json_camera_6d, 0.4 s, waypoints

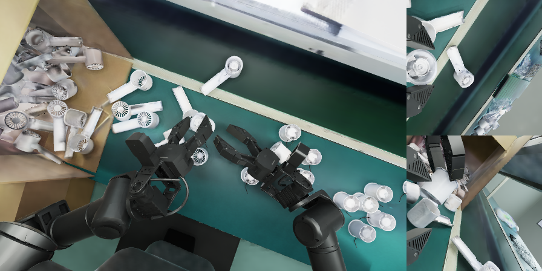R 57 -7 658, -76 -60 23, 55 -42 72, 73. L -16 -39 616, 38 -67 64, 85 -2 -53, 56. Camera 758, -1 -8 -100
{"right": {"position": [0.057, -0.007, 0.658], "rotation": [0.343, -0.677, -0.651, 0.547, -0.419, 0.725], "gripper": 0.073}, "left": {"position": [-0.016, -0.039, 0.616], "rotation": [-0.366, -0.743, -0.560, 0.849, -0.020, -0.528], "gripper": 0.056}}

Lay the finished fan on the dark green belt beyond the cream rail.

{"right": {"position": [0.034, -0.023, 0.667], "rotation": [0.072, -0.609, -0.790, 0.572, -0.624, 0.533], "gripper": 0.074}, "left": {"position": [-0.027, -0.048, 0.614], "rotation": [-0.235, -0.700, -0.674, 0.931, 0.037, -0.362], "gripper": 0.014}}
